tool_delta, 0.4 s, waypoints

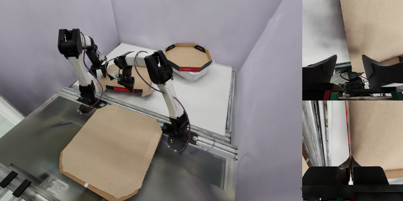R -137 683 705, -19 98 1, 13 1 99, 1. L -379 690 864, 24 97 -6, 96 -25 -13, 76. Camera 735, 0 74 67, 100 0 0

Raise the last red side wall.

R500500500500500500499 L498502502499500499501
